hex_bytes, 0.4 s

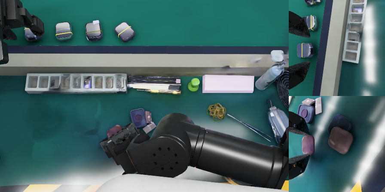R -75 853 157, -22 91 34, -84 0 -54, 44. L -309 742 399, 2 99 14, -99 3 -13, 57. Camera 864, 0 95 30, 100 0 0

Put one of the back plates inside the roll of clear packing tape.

7F180A7D38038017FDA2FCD95D276792A8EF964604
